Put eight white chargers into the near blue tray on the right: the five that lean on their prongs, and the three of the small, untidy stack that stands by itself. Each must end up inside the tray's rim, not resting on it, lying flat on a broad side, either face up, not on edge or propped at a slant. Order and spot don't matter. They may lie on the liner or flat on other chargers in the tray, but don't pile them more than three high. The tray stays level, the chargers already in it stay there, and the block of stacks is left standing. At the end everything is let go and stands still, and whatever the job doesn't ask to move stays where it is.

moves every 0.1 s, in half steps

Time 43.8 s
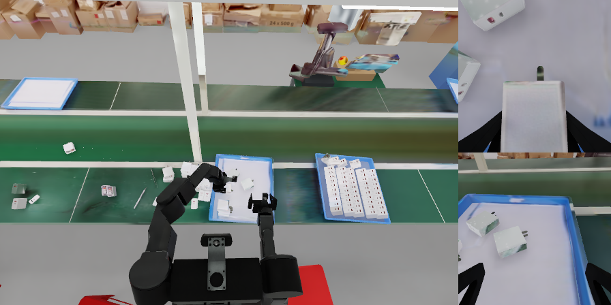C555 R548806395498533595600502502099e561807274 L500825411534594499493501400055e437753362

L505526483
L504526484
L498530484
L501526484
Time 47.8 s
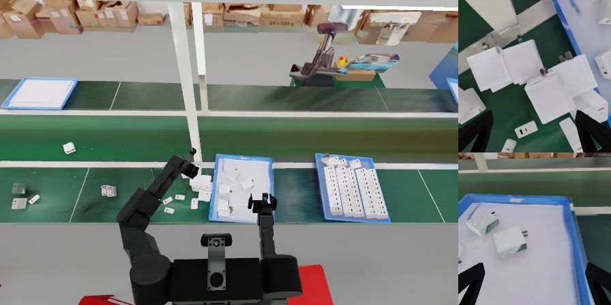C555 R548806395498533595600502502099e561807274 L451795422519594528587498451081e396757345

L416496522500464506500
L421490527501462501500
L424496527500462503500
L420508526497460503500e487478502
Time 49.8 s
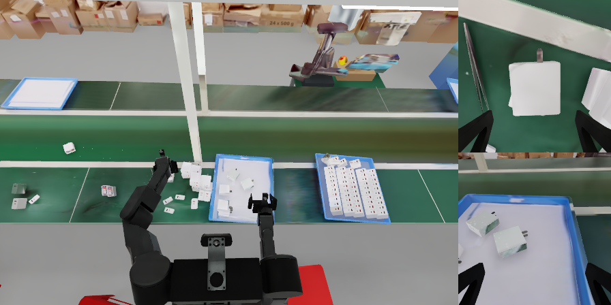C555 R548806395498533595600502502099e561807274 L417816431492597523596501529081e400756348

L490486513
L493482513
L495480514
L495480514
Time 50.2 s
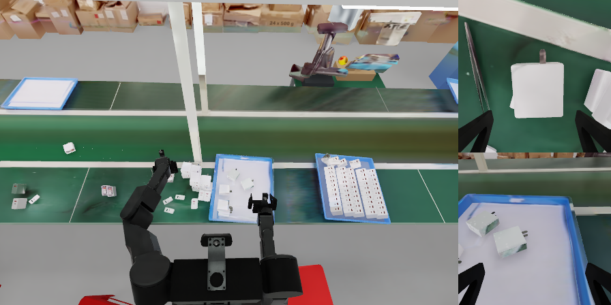C555 R548806395498533595600502502099e561807274 L416817432492597523596501529081e400756348

L495480514
L496484510
L497492506
hold
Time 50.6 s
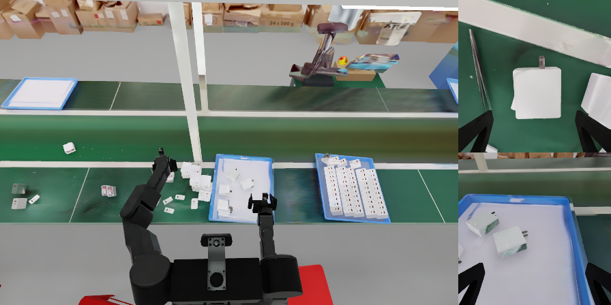C555 R548806395498533595600502502099e561807274 L416815433492597524596501530081e400754349

hold
hold
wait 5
L500504503500498500500
L503510506500496500500
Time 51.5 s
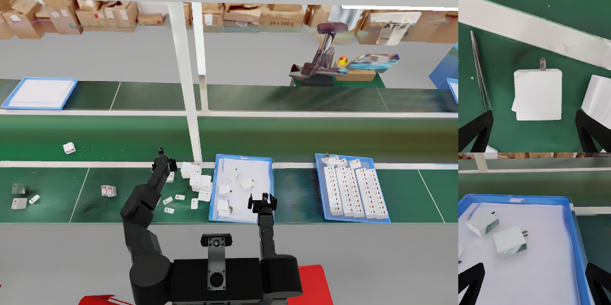C555 R548806395498533595600502502099e561807274 L416815434492597524595501530082e401754349

L506512508
L503508506
L497508503
L494512500
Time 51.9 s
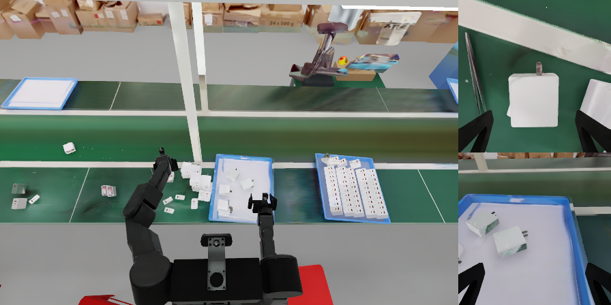C555 R548806395498533595600502502099e561807274 L416817435492597525595500531082e403754351

L496518499
L501520499
L500522497
L498524496
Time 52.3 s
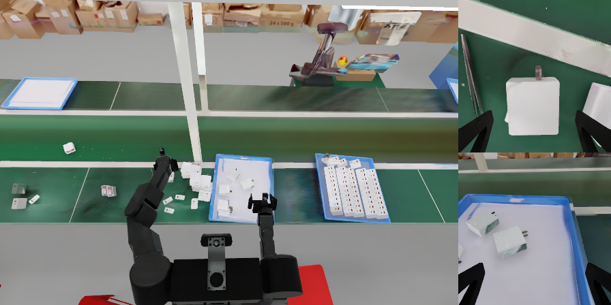C555 R548806395498533595600502502099e561807274 L416819436492596525595500531082e404755351

L497524494
L497526494
L498526493
L500526492496498502480
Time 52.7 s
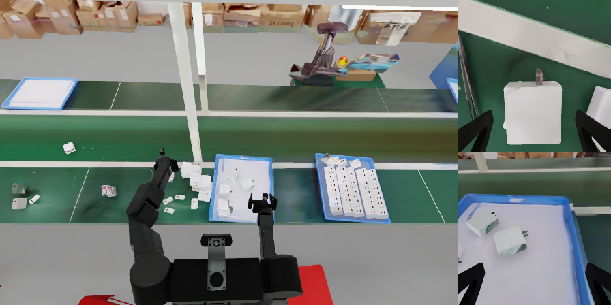C555 R548806395498533595600502502099e561807274 L416821437491596525595500531077e406755352

L501526493497498500480
L501526493497498500490
L500520492
L497516492
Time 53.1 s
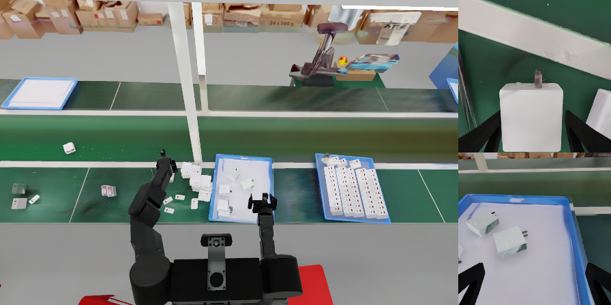C555 R548806395498533595600502502099e561807274 L417823437491596525595500532061e407756352

L498512493
L500510492
L501510493
L503510494
L501506496
L501504496
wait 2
L497504497
L499504499
L497504497
hold
L500502497500500500495
L499504499500500500495
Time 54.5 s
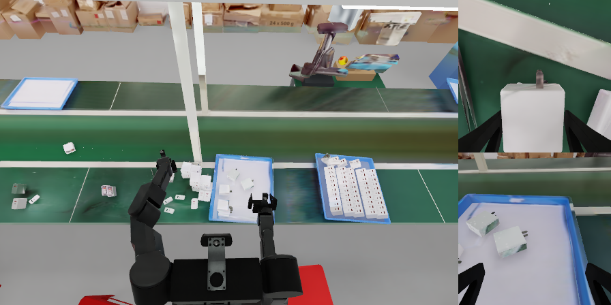C555 R548806395498533595600502502099e561807274 L416823437491597525595501532059e407756352

L499504499500500500490
L497502497500500500490
L499502499500500500490
L499504499499500501495
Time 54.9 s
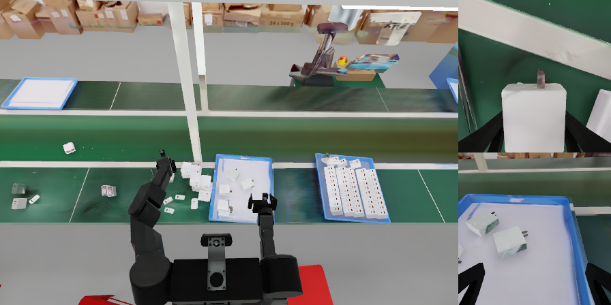C555 R548806395498533595600502502099e561807274 L416823437491597525595500532055e407756352

L500502497500500500495
L500490497500502500495
L501480496500502500505
L510448493501506501500
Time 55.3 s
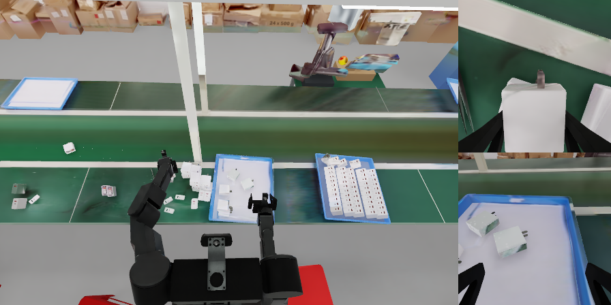C555 R548806395498533595600502502099e561807274 L418823436493597524595500531055e407756352

L513420490504510504500
L532402487509516505500
L559400479509520503500
L575418480511520503500
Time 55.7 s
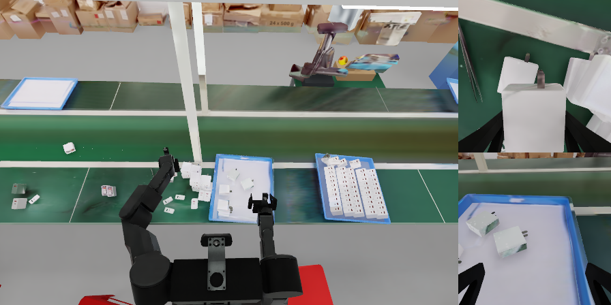C555 R548806395498533595600502502099e561807274 L424809430494597523597500526055e400754349

L568434482511518503500
L559446479506516503500
L553456479506512503500
L558460483507512504500e502468516
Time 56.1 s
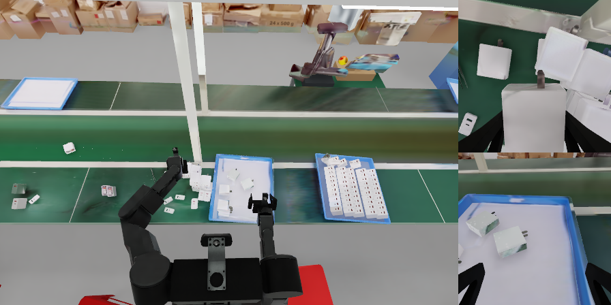C555 R548806395498533595600502502099e561807274 L437801425496596527599500517055e399754348

L565462482507512504500e505462521
L565460487509514505500
L569454494510512501500
L575462494508512500500
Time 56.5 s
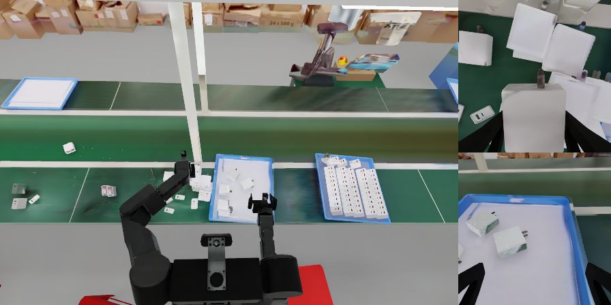C555 R548806395498533595600502502099e561807274 L450800418496596527599501511055e401751351

L589474491508516500500e536472532
L586480491508514500500e540470533
L576478496510512504500
L578488497508510500500
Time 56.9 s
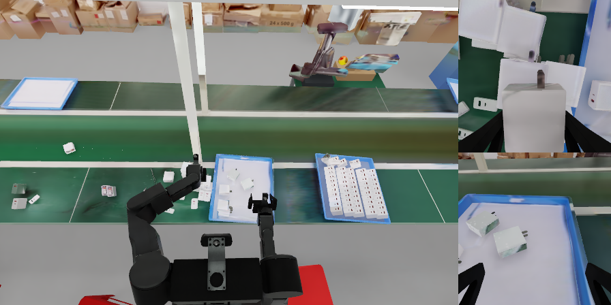C555 R548806395498533595600502502099e561807274 L463801414498596528600501505055e408750355

L581494497508512500500
L576506493506510500500e550492523
L572516494504510501500e553496520
L566522497504510504500
